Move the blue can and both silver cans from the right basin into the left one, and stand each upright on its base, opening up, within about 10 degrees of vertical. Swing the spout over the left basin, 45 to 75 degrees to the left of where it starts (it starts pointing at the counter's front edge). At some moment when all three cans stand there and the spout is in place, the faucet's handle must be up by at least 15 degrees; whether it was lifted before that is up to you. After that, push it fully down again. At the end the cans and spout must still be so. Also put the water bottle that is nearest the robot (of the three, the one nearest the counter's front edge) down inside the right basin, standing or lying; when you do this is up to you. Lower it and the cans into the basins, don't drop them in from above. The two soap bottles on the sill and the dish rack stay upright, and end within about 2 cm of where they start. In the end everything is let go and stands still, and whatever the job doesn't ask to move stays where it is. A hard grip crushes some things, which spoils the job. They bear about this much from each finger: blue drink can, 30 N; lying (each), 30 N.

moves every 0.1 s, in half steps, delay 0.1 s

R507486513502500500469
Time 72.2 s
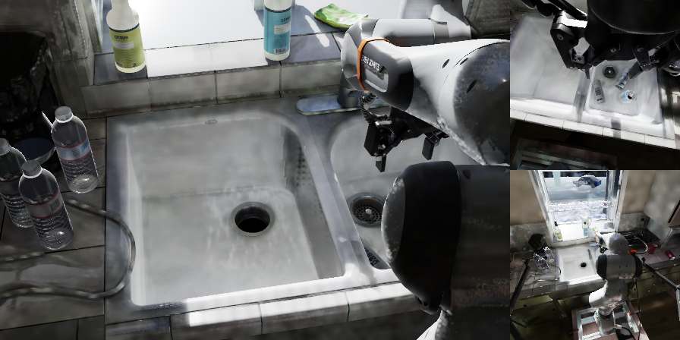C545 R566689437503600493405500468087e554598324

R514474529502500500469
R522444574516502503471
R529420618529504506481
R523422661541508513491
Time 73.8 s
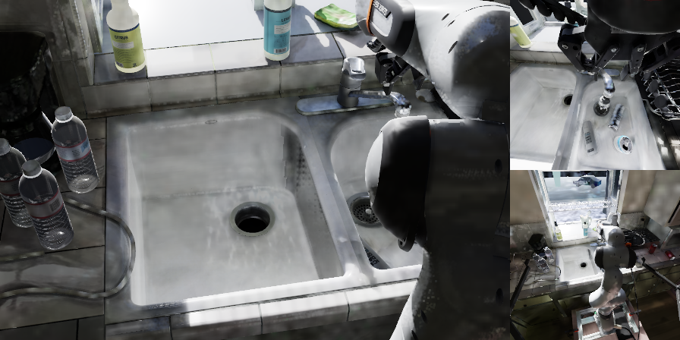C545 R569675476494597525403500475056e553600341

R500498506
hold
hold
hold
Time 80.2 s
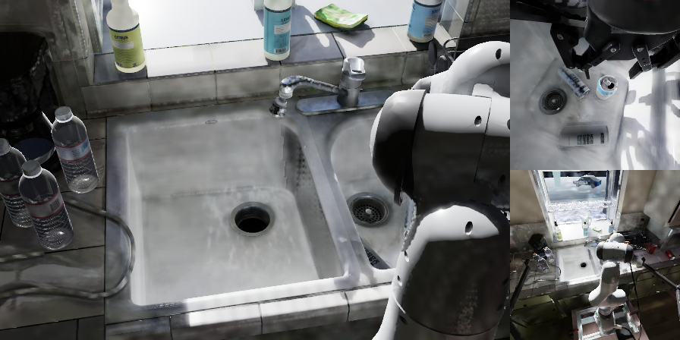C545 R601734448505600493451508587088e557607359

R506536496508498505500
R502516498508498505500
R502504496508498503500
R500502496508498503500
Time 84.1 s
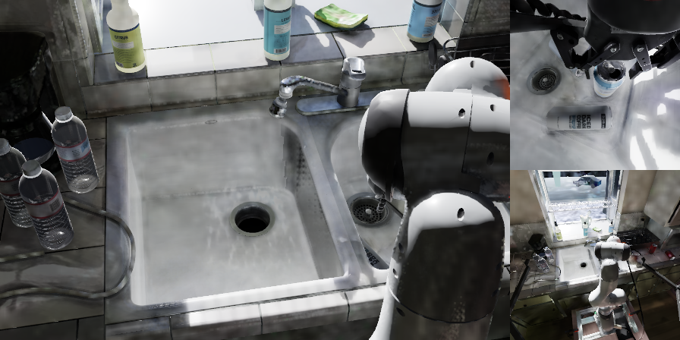C545 R589755439502600495450505586088e555609363

R500506506502500500473
R501502508502500502473
R501502508502500502475
R500502506502500500485
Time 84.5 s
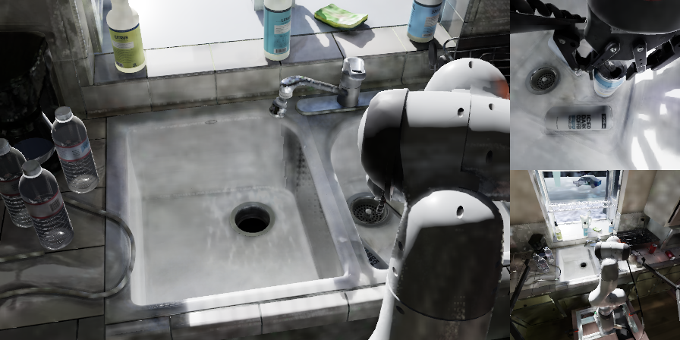C545 R589755439502600495450505586070e555609364

R502502506500500500495
hold
hold
hold
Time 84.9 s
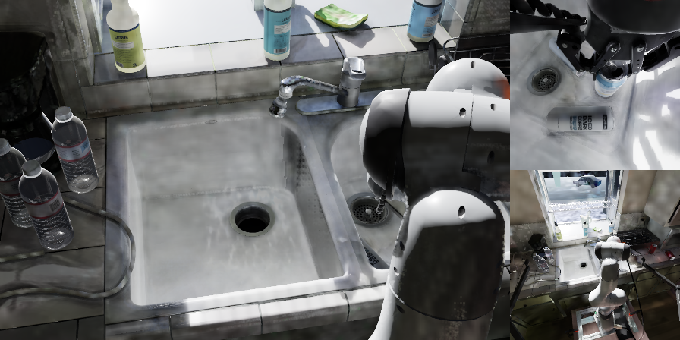C545 R589755440502600496450504587060e556609364

hold
hold
hold
hold
R500480496
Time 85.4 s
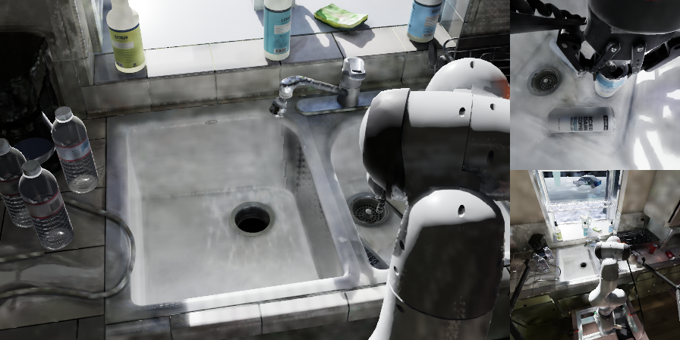C545 R590755440502600496450504587060e556610364

R500458496
R498434496
R498414494
R497422490
R497440486
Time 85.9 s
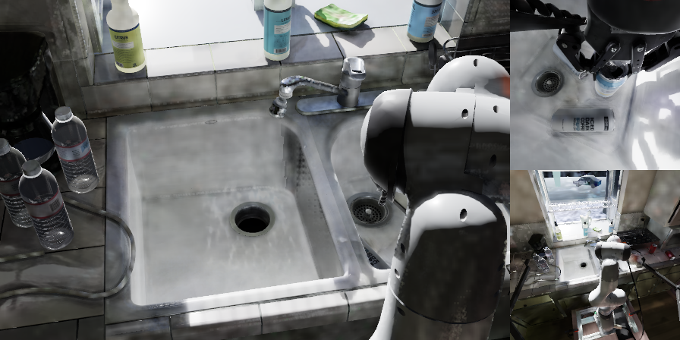C545 R590751442502600496449504586061e556609363

R495460482
R495474482
R494480480
R494480480
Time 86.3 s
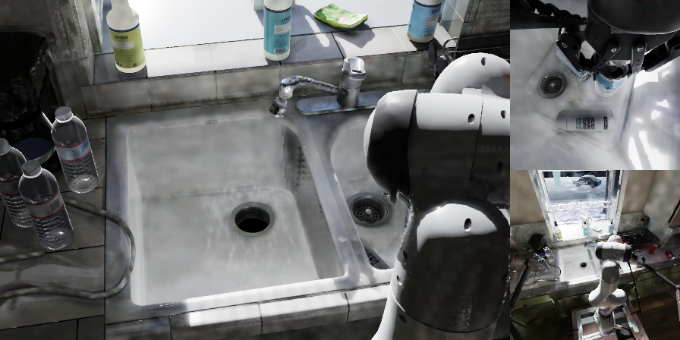C545 R590747442501600496449504586061e556607359

R495482484
R495484488
R495490490
R498496494
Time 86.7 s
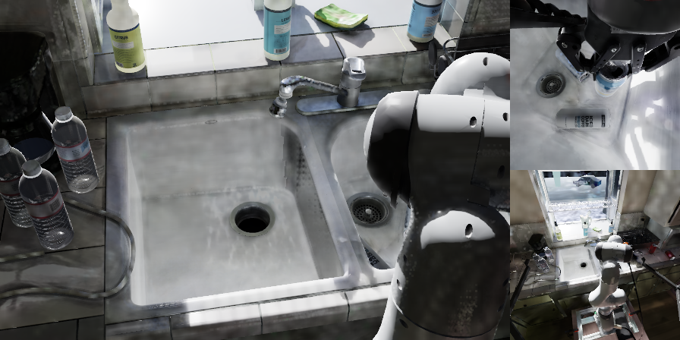C545 R590745441502600495450505586061e556606358

hold
hold
R502504502
R502504504
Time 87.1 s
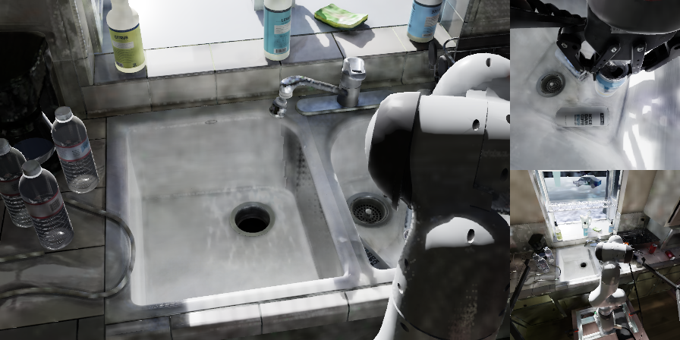C545 R589744440502600495450505586061e555605356

R502502504
R502502504
R502502504
R502502504
R502502504
R502502504
R502502504
R502502504
R502502504
R502502504
R502502504
R494484506
R487464509
R463418515502488498500
R441374515502476498500
R415338517502464498500
R401318514502456498500
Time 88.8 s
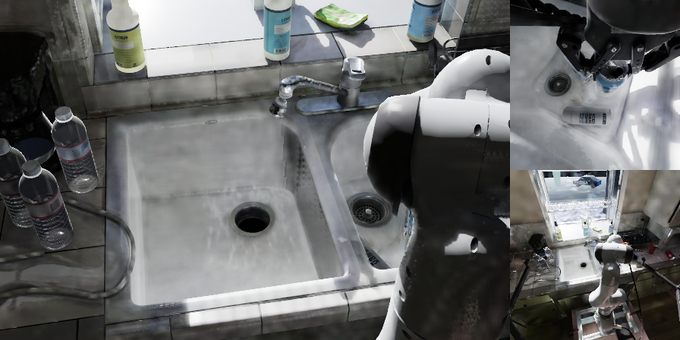C545 R585735444505600496443506582061e555603352

R389320513502448498500
R383330511502442496500
R371354512500432496500
R363374515498426494500
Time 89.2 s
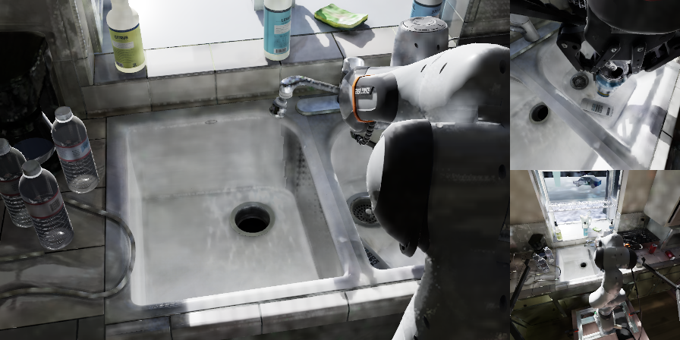C545 R569709449508600500425506566061e553599339

R349410520496420494500
R341436525494416494500
R334472527492412497500
R332498529490412497500
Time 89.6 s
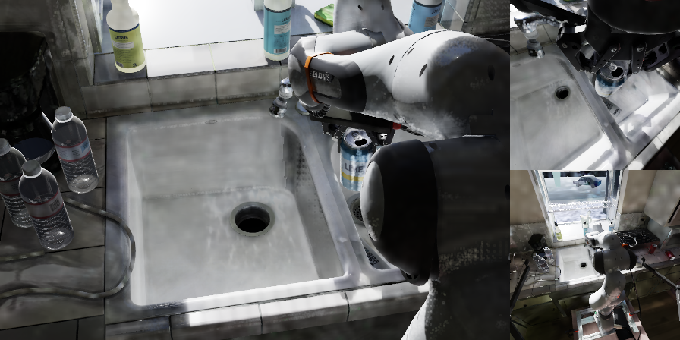C545 R545695453510599504406508532060e550598335

R332528535490412497500
R333550539488414497500
R333568543488414501500
R331580549490416503500
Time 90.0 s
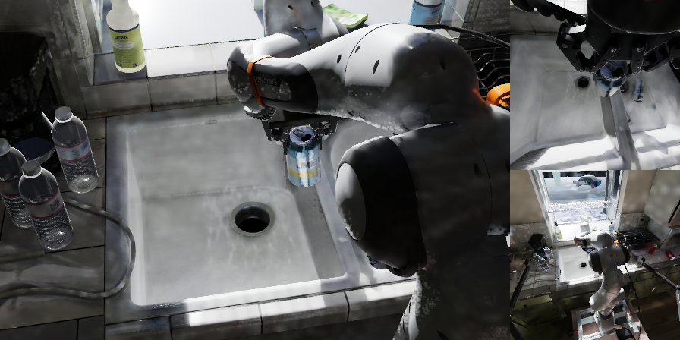C545 R519698456511599504401512489060e544600342

R334592553491418507500
R334600555491420509500
R336606557489422511500
R338610559491422513500
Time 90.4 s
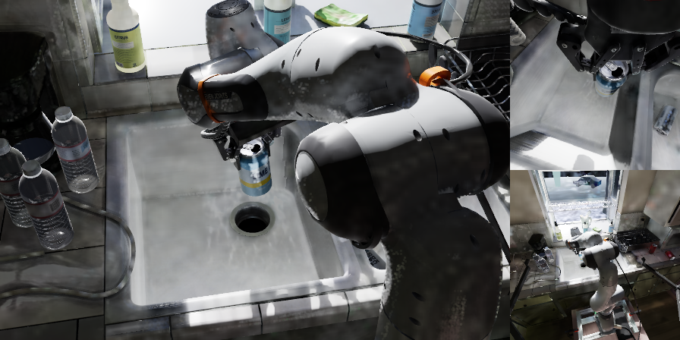C545 R495711461510599504414510450060e536606355

R340616563491424515500
R343620567491424515500
R349628568491426517500
R351634570493428519500
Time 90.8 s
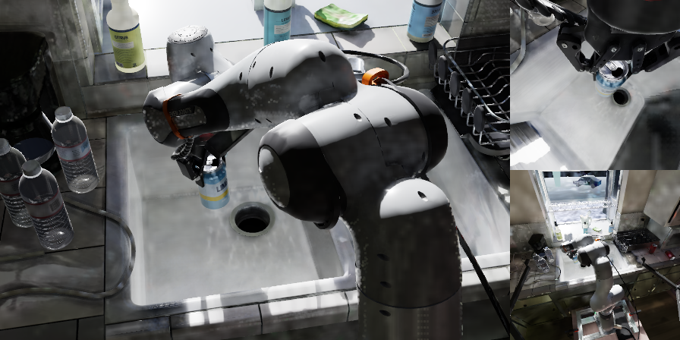C545 R474729468505600502439505421060e526617370

R367634569495436518500
R381630566495442518500
R406610558497454518500
R424592550499462516500
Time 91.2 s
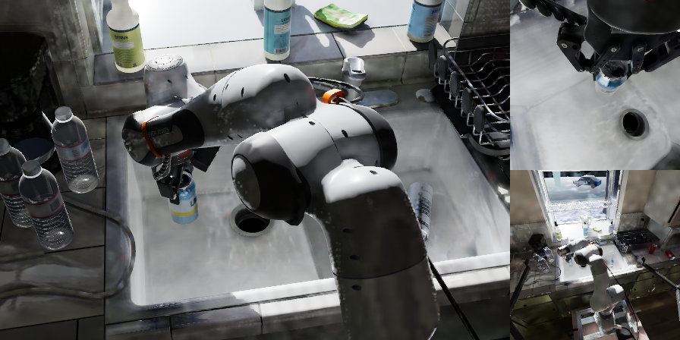C545 R457749474499600499467499406060e519634383

R443566543499472514500
R457548536501480512500
R466534529501486510500
R472526524501490510500
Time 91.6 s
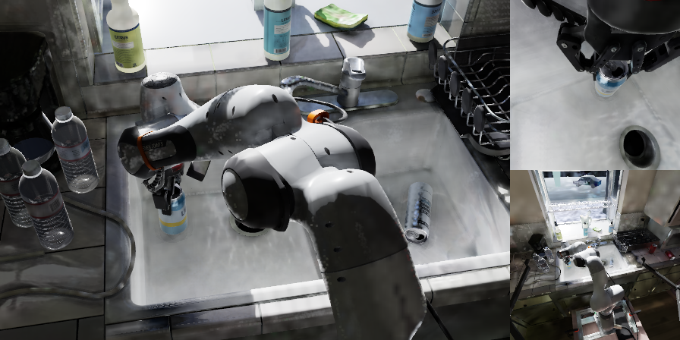C545 R450762478496600498479497402060e515646389

R477522520501494508500
R479520516501496508500
R481516514501496508500
R483514513503496508500
